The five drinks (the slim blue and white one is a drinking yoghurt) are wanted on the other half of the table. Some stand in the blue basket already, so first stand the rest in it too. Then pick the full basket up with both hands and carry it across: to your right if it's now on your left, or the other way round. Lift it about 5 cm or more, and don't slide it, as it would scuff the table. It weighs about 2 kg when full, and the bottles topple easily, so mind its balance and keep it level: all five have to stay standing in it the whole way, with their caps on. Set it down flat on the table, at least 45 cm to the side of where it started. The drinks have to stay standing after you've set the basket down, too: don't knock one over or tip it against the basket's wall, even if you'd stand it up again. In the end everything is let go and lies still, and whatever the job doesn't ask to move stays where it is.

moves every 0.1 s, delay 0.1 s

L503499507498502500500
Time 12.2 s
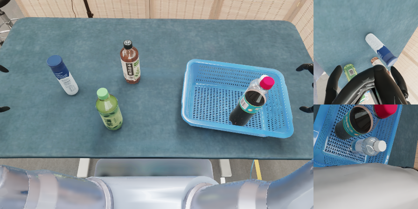C559 R600612330470583548485446583096e616546252 L394618331549575544497451587095e378548256

L505498513496504500495
L509496523493508501500
L511495528490511501500
L512494530489513502500
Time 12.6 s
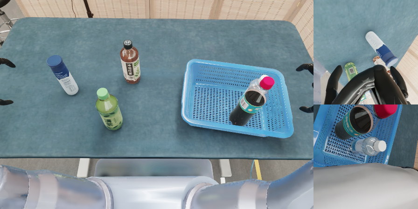C559 R600612330470583548485446583096e616546252 L397617339554579531506460592094e379540264

L510496529489513503500
L510496528488513503500
L510496527488514503500
L510496527489514503500
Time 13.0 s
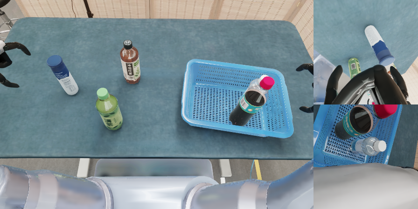C559 R600612330470583548485446583096e616546252 L402615350557582506523477594094e384529275

L511497527489514504500
L512498526489513504500
L511499523491512503500
L509501517494509503500
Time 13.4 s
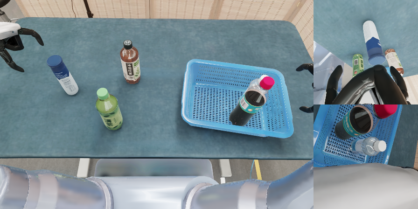C559 R600612330470583548485446583096e616546252 L406614360555582486538491592093e389525285

L509504512496507503500
L508505510496505501500
L507505508497505501500
L506503506498504501500
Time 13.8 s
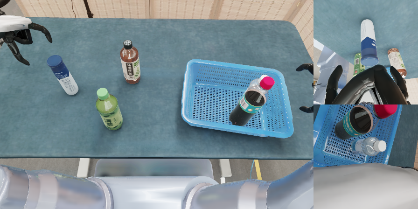C559 R600612330470583548485446583096e616546252 L409615365552582476546497589093e392527292

L506502505498503500500
L505504503
L506506501
L506506500
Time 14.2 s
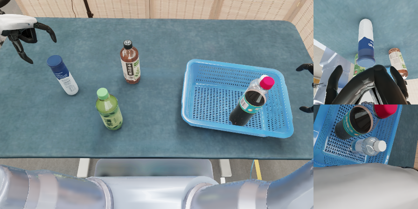C559 R600612330470583548485446583096e616546252 L411616367550582473548499587093e394529294

L505504501
L503501501
hold
hold
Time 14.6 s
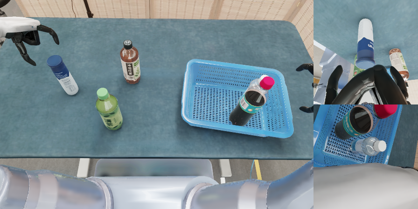C559 R600612330470583548485446583096e616546252 L412618366550582472549500587093e394530295

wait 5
L505509497499501501500
L510518495
L512519494
L509515494
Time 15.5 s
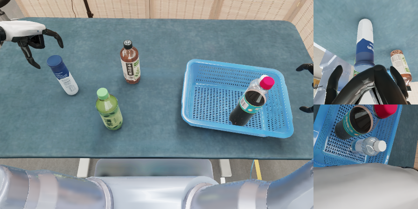C559 R600612330470583548485446583096e616546252 L415622366549582471550500587093e394531295

L505512495
L505510496
L502506497500499499460
L500503498500499499460
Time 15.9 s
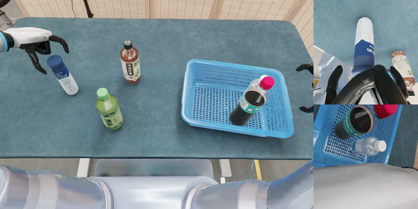C559 R600612330470583548485446583096e616546252 L418626364549582472550500587080e394533295

L499502499500499500460
L500501499500500500460
L499501499499500500462
L499501499499500500462
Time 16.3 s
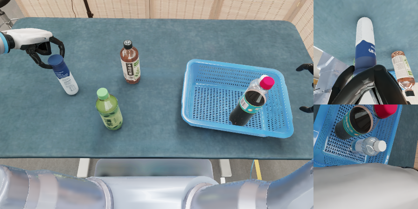C559 R600612330470583548485446583096e616546252 L417626364550582472549500587044e393533295

L500501499500500500462
L501497499
L500493499
L499484501
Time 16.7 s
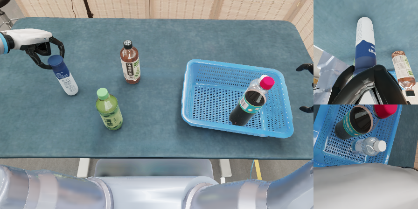C559 R600612330470583548485446583096e616546252 L417626363550582471549501587044e394532295

L500477503
L502484503
L502493502
L502497501
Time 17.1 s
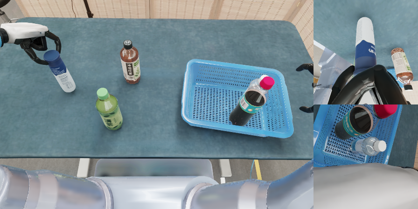C559 R600612330470583548485446583096e616546252 L417621363550582471549501587044e394528294

L501497502
L501497502
L501497502
L501497502
L501498501
hold
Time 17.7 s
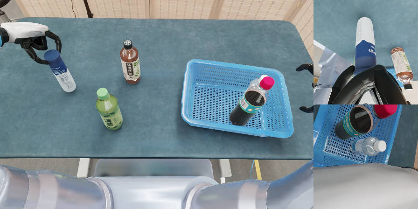C559 R600612330470583548485446583096e616546252 L417620364550582472549501587044e394527294

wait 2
L509494499
L517489497
L528482496500501500490
L533478495500502500490
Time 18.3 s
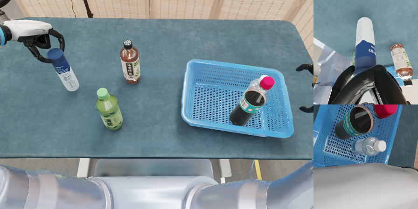C559 R600612330470583548485446583096e616546252 L424616362550582471549501587044e396522293

L537475495500503500490
L536476495500503500490
L536477494500503500490
L536477494500503500490
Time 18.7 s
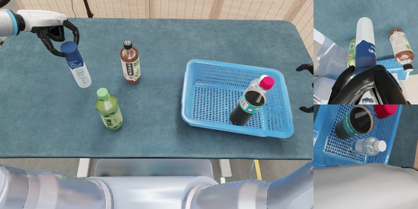C559 R600612330470583548485446583096e616546252 L438607360549582469553500585044e399514290

L533480495500503500490
L531483495501503501490
L531487494500503501490
L533487494499504500490
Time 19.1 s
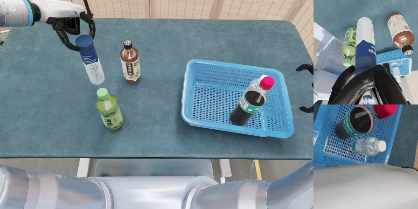C559 R600612330470583548485446583096e616546252 L453599357547582467557500582044e403507288

L533490494500504500490
L533492494500503500490
L534494493499503500490
L534495494500504500490
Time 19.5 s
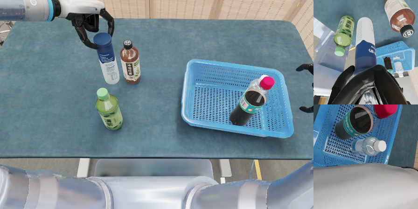C559 R600612330470583548485446583096e616546252 L465595355545582465561500579044e406504289

L536498493500504499490
L536501492499503499490
L537501492498503499490
L536501492498503499490
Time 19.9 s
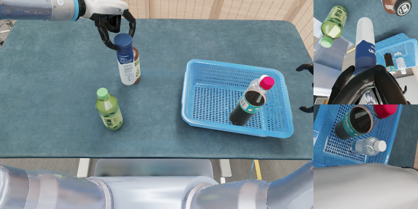C559 R600612330470583548485446583096e616546252 L481594353543582463566500575044e412504293

L535501492499503500490
L536500492499503500490
L537499493499503499490
L536500493500504500490
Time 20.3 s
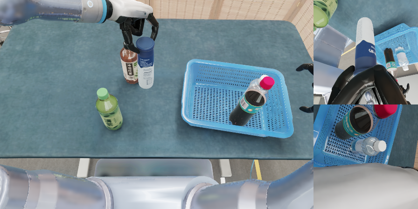C559 R600612330470583548485446583096e616546252 L494594350541582460569501572044e420502298

L535501494500504500490
L535500494500503500490
L534500494500503500490
L536500494500503500490
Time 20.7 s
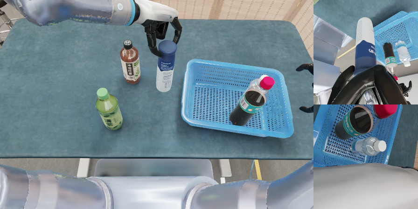C559 R600612330470583548485446583096e616546252 L510594347539582458573501569044e434501301

L535501494500503500490
L535500493500503500490
L534501494
L535502493501502500490
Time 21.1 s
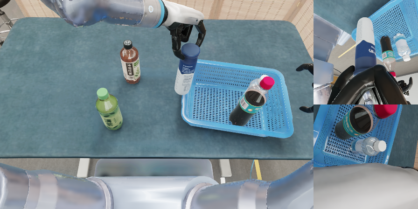C559 R600612330470583548485446583096e616546252 L525594344538581456575501566044e446502302

L535505493
L534507494
L530515495
L526522495
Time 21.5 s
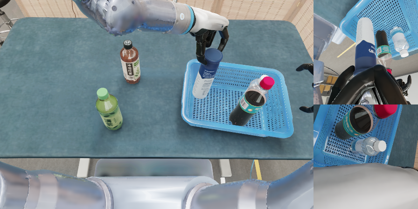C559 R600612330470583548485446583096e616546252 L539598342538582456576500565044e460505302

L517530497
L511533498
L504534500
L500531501
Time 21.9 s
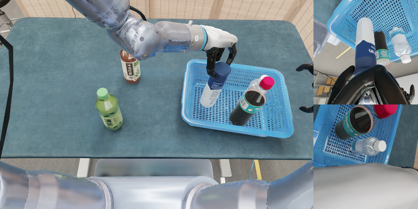C559 R600612330470583548485446583096e616546252 L544608340538582456576500565044e468512304

L499523502
L499518501
L499515502
L499515501
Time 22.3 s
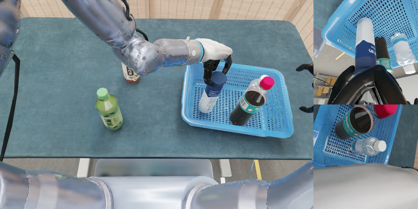C559 R600612330470583548485446583096e616546252 L544618340538582456576500565044e471519306

L499512501
L499510501
L499505502
L500505501
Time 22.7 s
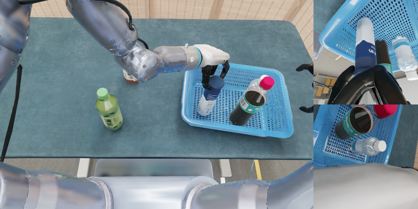C559 R600612330470583548485446583096e616546252 L544622340538582456576500565044e472523308

L500507501
L499509501
L499508501
L499504501
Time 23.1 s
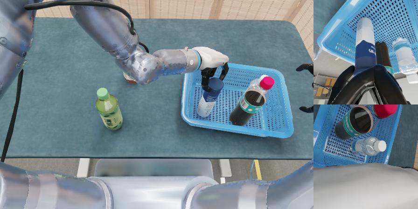C559 R600612330470583548485446583096e616546252 L545624340538582456576500565044e472525308

L499503501
L498503500
L498503500
L498503500
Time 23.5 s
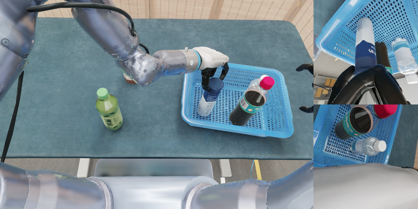C559 R600612330470583548485446583096e616546252 L545624341538582457576499565044e472526308

L498503499
L498503499
L498502499
L498502499499501501536
L498502499499501501536
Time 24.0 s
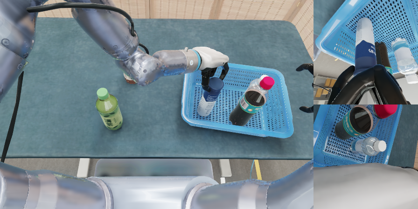C559 R600612330470583548485446583096e616546252 L545624341538582457576499565045e472526309

L498502499499500501524
L500500500500500500506
hold
hold
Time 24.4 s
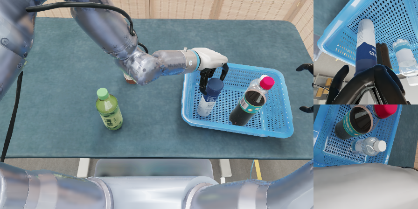C559 R600612330470583548485446583096e616546252 L544625341537582456576500565069e471526309

hold
L494492506
L488484512500499499500
L480482518499498499495
L475486517498498499495
L471490518
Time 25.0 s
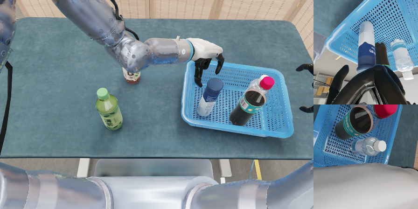C559 R600612330470583548485446583096e616546252 L539619345539581456575500566069e464522311

L471492518499498499500
L471494518499497498500
L470496517499498498500
L470497516498498499500
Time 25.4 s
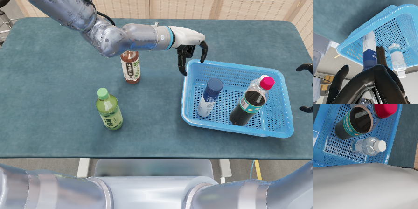C559 R600612330470583548485446583096e616546252 L526616353542579455573499568069e449521314

L469497518498498499500
L470496519499498499500
L468498518499497499500
L470497518
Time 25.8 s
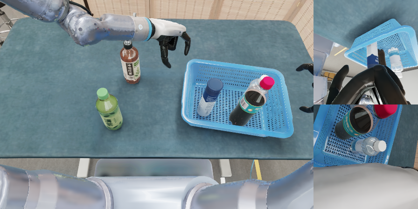C559 R600612330470583548485446583096e616546252 L515615359545577455571500570069e437523315

L469498518499498499500
L468497518499498499500
L467498518499498500500
L468498519501498500500
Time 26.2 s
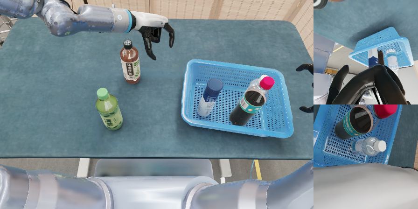C559 R600612330470583548485446583096e616546252 L502613367550573453568500573069e424527314

L468499519501499501500
L468498518500499500500
L468498518502500501500
L471497516501500500500
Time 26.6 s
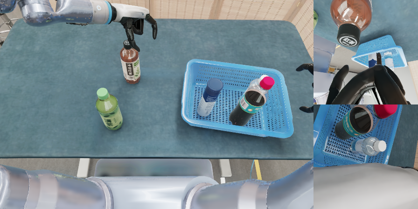C559 R600612330470583548485446583096e616546252 L491612374552572454566500575068e420527313

L471497516500499500500
L472498515
L476499512500500500500
L481501509
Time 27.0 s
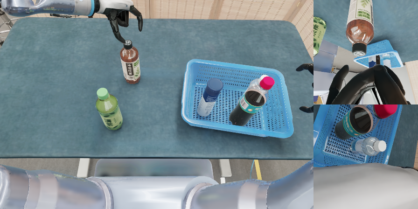C559 R600612330470583548485446583096e616546252 L478610381554571455564500577068e420528313

L484503507499500500500
L487503506
L488504505
L491503503
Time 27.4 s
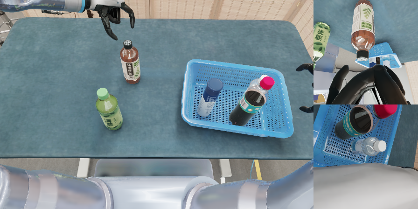C559 R600612330470583548485446583096e616546252 L473611384554571455564500577068e420531314

L492502502
L495502502
L497505500
L499507498
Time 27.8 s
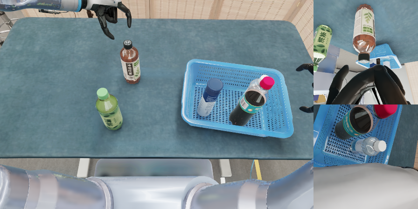C559 R600612330470583548485446583096e616546252 L471612385554571455564500577068e420533314

L499508498
L500505499
L500502500
L500500500
